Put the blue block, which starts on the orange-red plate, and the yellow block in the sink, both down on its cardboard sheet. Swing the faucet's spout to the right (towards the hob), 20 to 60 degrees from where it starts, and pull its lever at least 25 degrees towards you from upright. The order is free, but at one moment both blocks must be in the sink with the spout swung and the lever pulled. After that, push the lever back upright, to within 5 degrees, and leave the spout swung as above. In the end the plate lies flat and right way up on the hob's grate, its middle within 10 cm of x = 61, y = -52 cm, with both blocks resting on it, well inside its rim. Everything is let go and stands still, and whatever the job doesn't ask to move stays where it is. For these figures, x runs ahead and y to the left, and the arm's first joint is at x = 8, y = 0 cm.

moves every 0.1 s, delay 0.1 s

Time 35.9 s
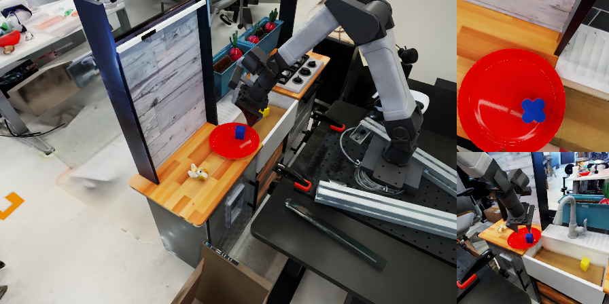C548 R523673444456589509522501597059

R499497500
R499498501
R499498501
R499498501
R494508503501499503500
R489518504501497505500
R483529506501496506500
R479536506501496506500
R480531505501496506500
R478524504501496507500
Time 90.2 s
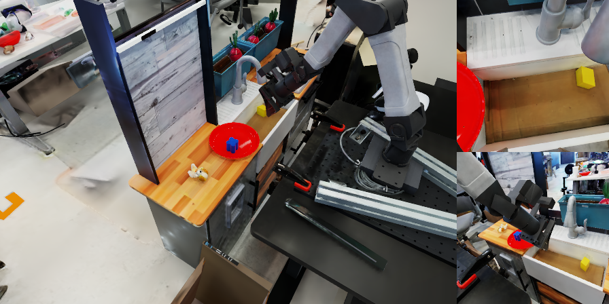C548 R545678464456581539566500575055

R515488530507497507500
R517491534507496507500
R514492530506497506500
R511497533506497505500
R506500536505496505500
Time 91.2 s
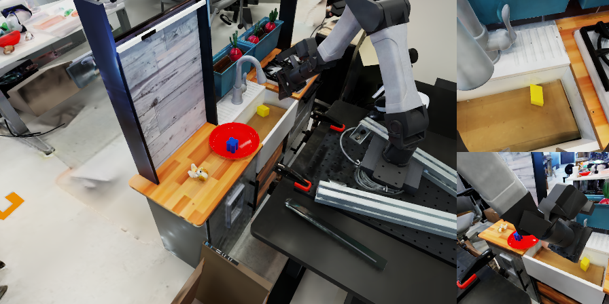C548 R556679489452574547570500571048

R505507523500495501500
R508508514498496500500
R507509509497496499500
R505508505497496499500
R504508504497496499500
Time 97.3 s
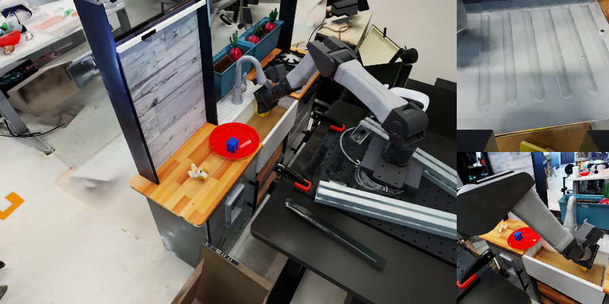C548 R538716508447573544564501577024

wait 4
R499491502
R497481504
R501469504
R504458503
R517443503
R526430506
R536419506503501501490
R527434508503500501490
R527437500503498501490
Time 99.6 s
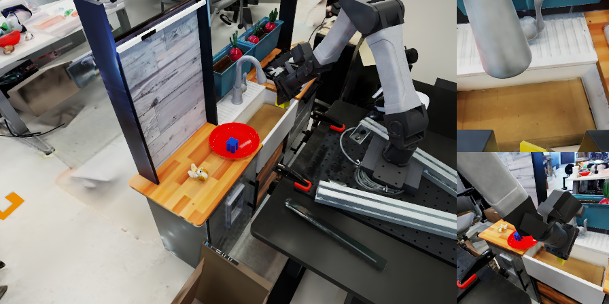C548 R552682481448576538561503579024

R474471483506499503490
R472475484506500503490
R469478479505500503490
R475479482504500503490
R474479482504500503490
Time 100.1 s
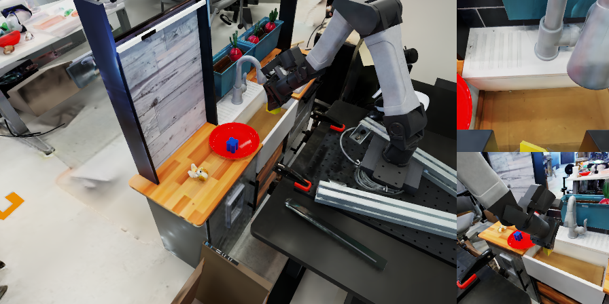C548 R541680469446576536557502582024

R472478483504501503490
R469477480505501503490
R473477484504500504490
R473478481504500504490
R472478481504501504490
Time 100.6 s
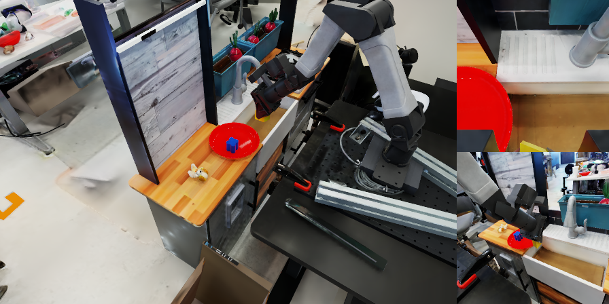C548 R530680459444576534554501584024

R470479478504501503490
R474479482503501503490
R473485482503501503490
R472489485503502504490
R471492487503502504490
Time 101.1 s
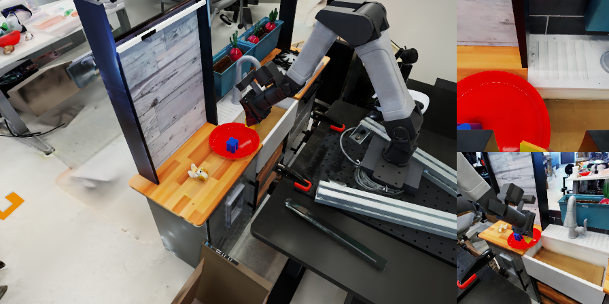C548 R521680449444576534552500585024

R472502489503502504490
R477511493502502503490
R486516497501502502490
R492515500
R492509504502502502490
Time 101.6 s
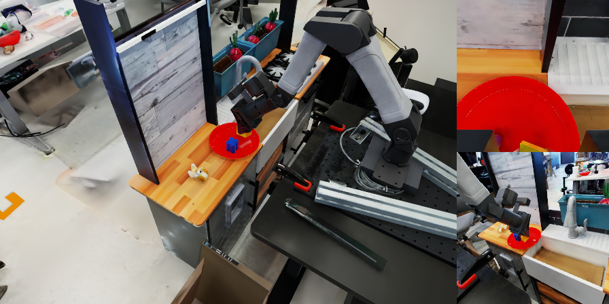C548 R515685443443575535552500585024

R490504505503502503490
R489499505503501503490
R490499504502500503490
R491500503502500503490
R493502503
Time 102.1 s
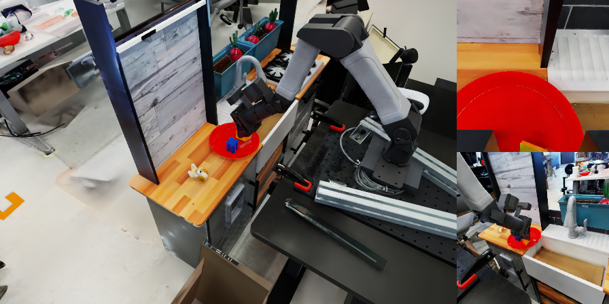C548 R514690444444574536553499585024

R494504502
R494503502
R493499502
R495499501
R497499500
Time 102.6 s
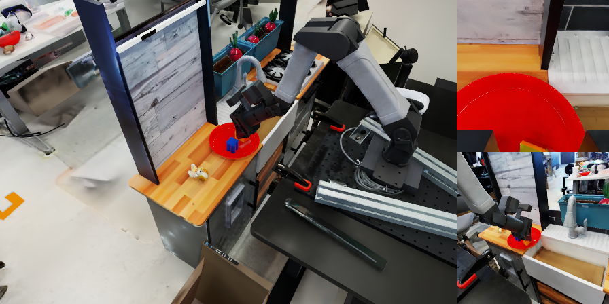C548 R513692444442573537553499585024

R497499500
R497499500
R498500500
R498500499
hold
hold
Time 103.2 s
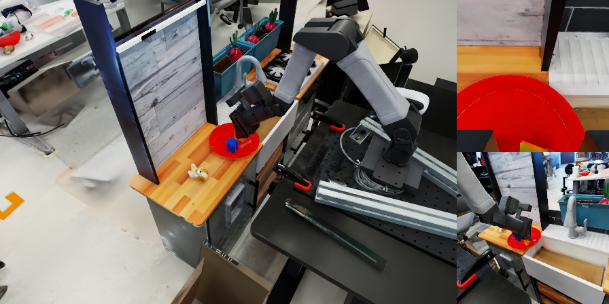C548 R512692444442573537553499585024

hold
hold
hold
R500500500499500500516
R500500500499500500516
R500500500499500500513
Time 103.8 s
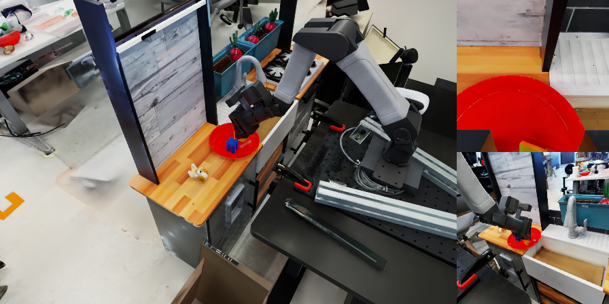C548 R512691444442573537554499584034

hold
R502501499
R502501499
R502501499
R499491501
R497482502
R499471501500500499500
R500460500501499499500
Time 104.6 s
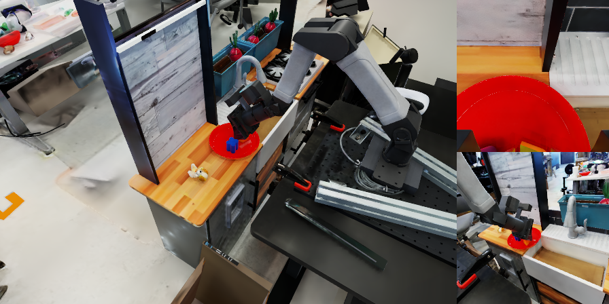C548 R512692444443574537554500584040

R508447494505498496500
R517442487509496493500
R524453479511492486500
R526468475513489480500
R525483476513488476500
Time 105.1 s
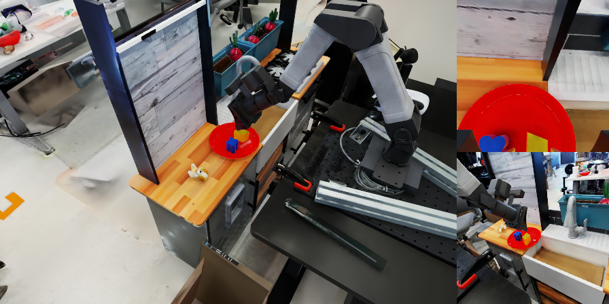C548 R513674440445574539549491587040

R527490477512488474500
R525492480512487473500
R520489484512487474500
R511483488513486476495
R505481489514486478495
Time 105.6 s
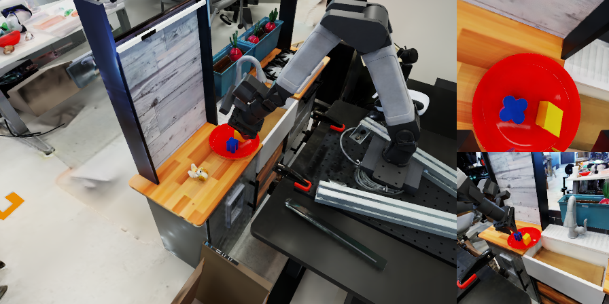C548 R519675430460583539530471591038

R506486488513485477500
R510493486512485475500
R513502484511485474496
R516509483511485472500
R517514484509485474492
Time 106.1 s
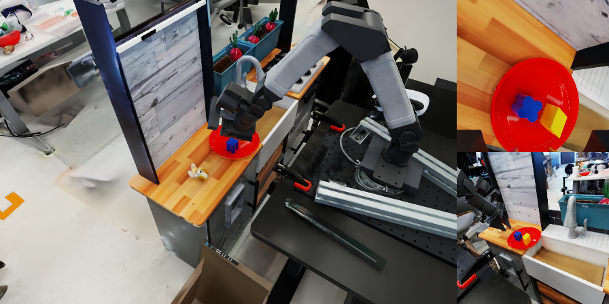C548 R515672423470585544506456589030

R515513488508487477500
R512510493507489482500
R509506496506491485500
R507502499505493489500
R506501499504494491500
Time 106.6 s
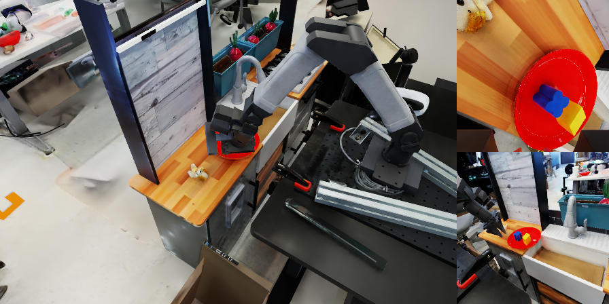C548 R517678417481587546485451586025

R505501499504494492500
R504503498503494492500
R504505497503493491500
R504505496503493491500
R505502498503495493500
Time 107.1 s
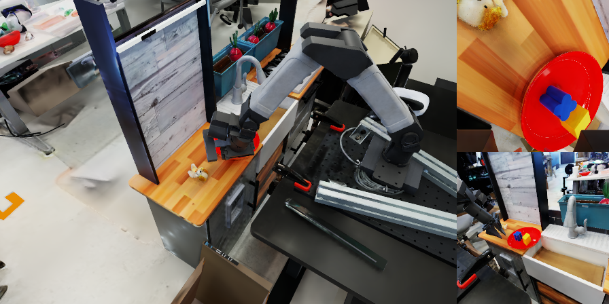C548 R517680415484587546479451585025

R505499500503496494500
R505497502503497495500
R504497503503497496500
R504497503502497496500
R504498503502497496500
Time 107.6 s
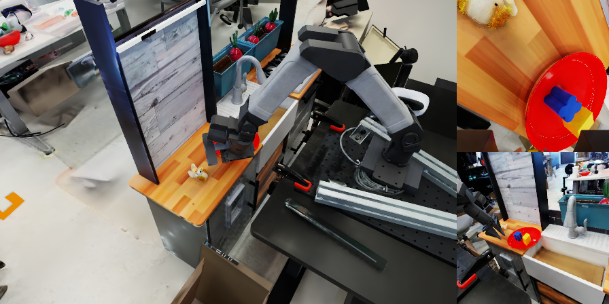C548 R517680415485587547476451584025

R504498502502497496500
R502498502502498498500
hold
hold
hold
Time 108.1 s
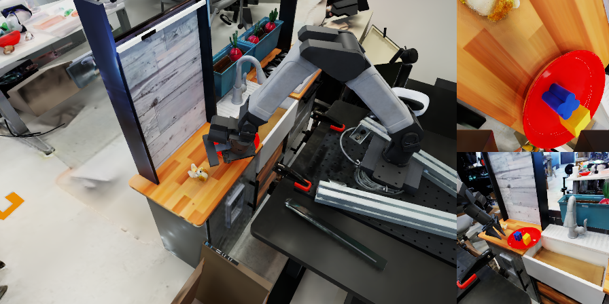C548 R518680416487587548473450582025

hold
R499511501
R499520503
R499521503
R495520506
R489514507500501505500
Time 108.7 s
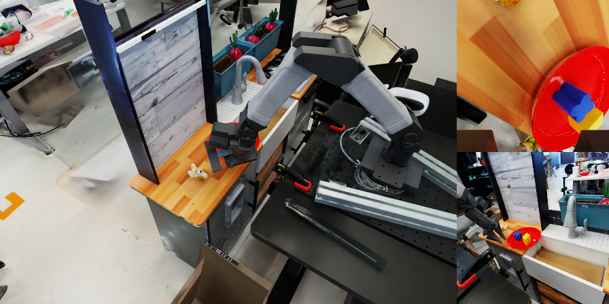C548 R521686415491587548469452582025

R485513508500501506500
R485511509500502506500
R487510510500502506500
R489509511500502506500
R489508511500502506500
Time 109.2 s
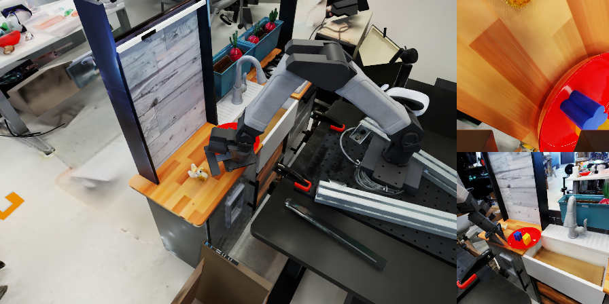C548 R520690416491587548469452582025

R489509511500502506500
R488507510500501506500
R489505508500501506500
R490503507499501506500
R490502506499502506500
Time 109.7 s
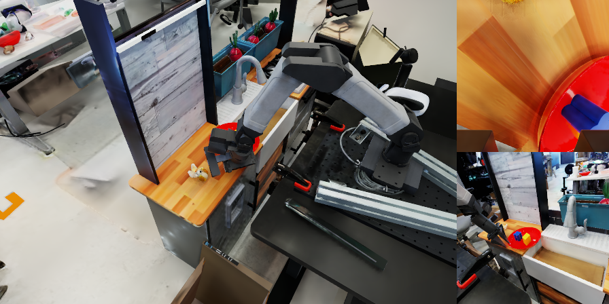C548 R520692418491587548469451582025

R490502506499502506500
R491502505499502506500
R492502504499501505500
R494502502499501503500
R497502499
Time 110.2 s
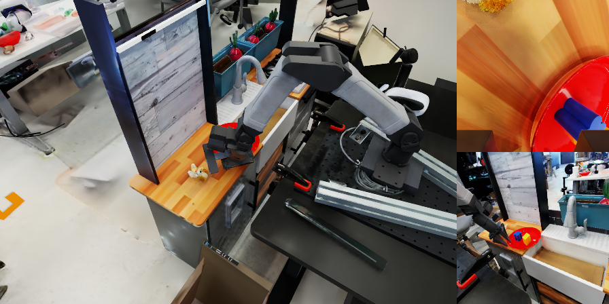C548 R518692419488586549472450582025

R499502498
R501501498
hold
hold
hold
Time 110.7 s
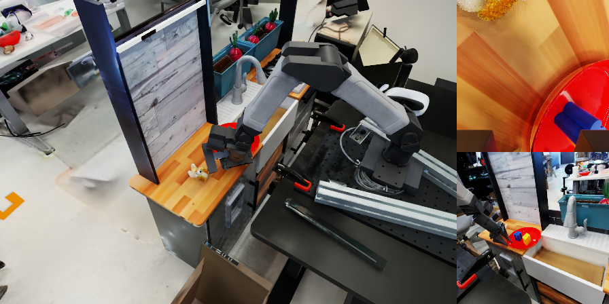C548 R517692419487587548473450582025

R501500499500500500485
R501500499500500500485
R501500499500500500494
R501500500500500500506
hold
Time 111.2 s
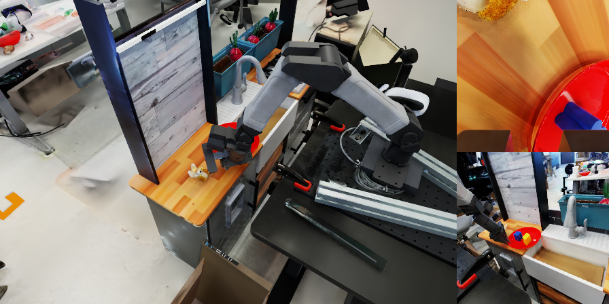C548 R517692419487587548473450583011

hold
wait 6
R502500500500500499489
R502500500500500499489
R502500500
R502499500
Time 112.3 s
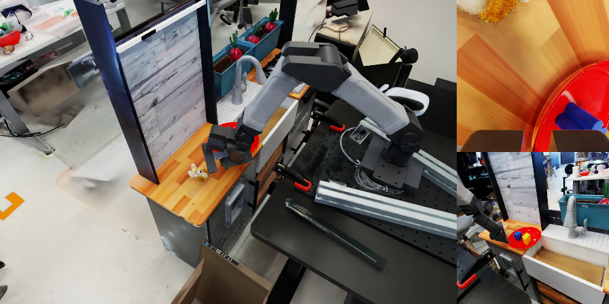C548 R517693419487587548473451583001

R502499500
R502499500
R502499500
R502499500
R502499500
R502499500
R502500500
R502499500
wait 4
R502500501
R502500501
R501490501
R500480501
R508470510
R513460519
R516460530501500504499
R512465538501499506499
R509473540501498508499
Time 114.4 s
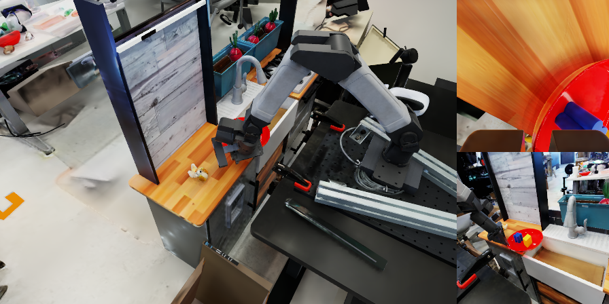C548 R528687423495588548471453583001

R497480530501497509499
R492482531501495511499
R489482534502494512499
R492481541502494513499
R488481538503496513499
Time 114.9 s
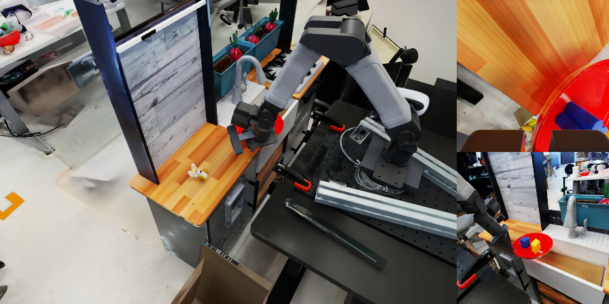C548 R541685435498589545470456585001

R487481539503495513499
R487481540504494513499
R492480544504493513499
R489480540504495513499
R489479542505495512499
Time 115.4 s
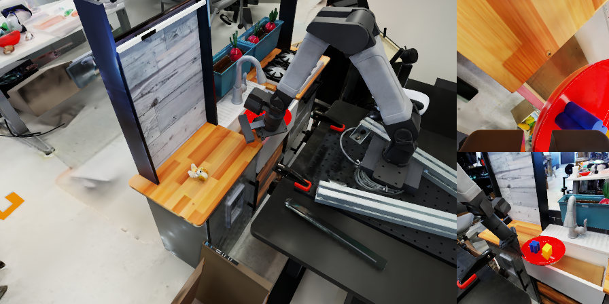C548 R549685445498590544470458586001

R488478544505494512499
R492477548505493513499
R491477543506495512499
R492476545507495511499
R491476547507494511499
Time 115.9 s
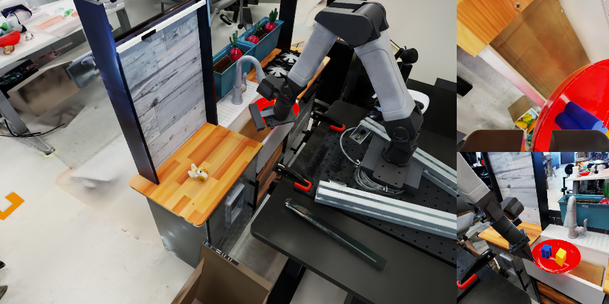C548 R558684457497591542471459586001

R493475552507494512499
R490474549508495512499
R490472552509495511499
R487470556509494512499
R488468563510494512499
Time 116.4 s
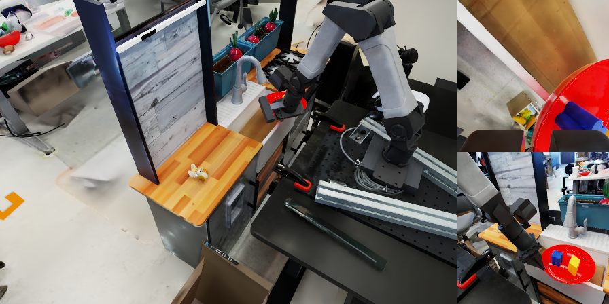C548 R565685465496592539470462587001

R488469557510495511499
R493471555509495509499
R495475552508494508499
R499475556507494508499
R499478549506495507499
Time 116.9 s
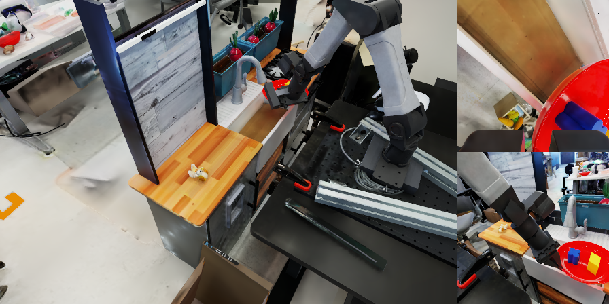C548 R570680482490590543472456585001

R502482547505495505499
R503487545504495504499
R505489549503495504499
R504492541503496503499
R502491543503496503499
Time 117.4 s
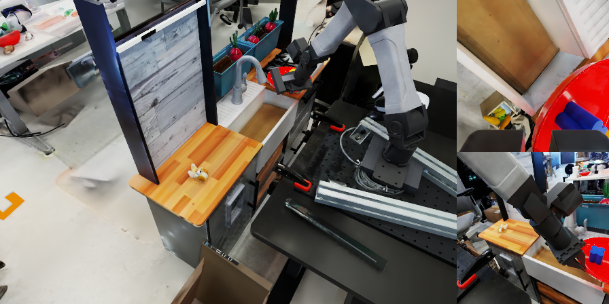C548 R575676495489589545473454585001

R498491545502496503499
R496491549502496503499
R495488554503497504499
R495488554503499503499
R493490547502498503499
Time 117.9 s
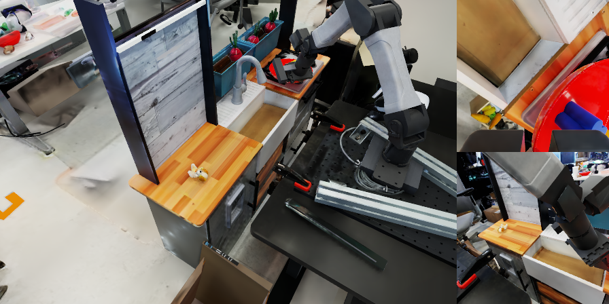C548 R577675510489588545474453585001

R490492545502499503499
R490494544
R491495540501499502499
R493500536
R495504532500500502499
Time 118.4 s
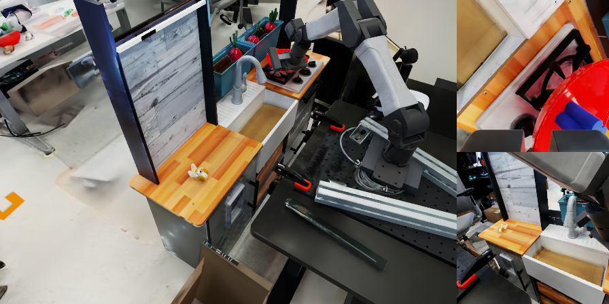C548 R574674528489588547476452584001

R497505525
R498509516
R500511508
R498506510502499503499
R497505513504499503499
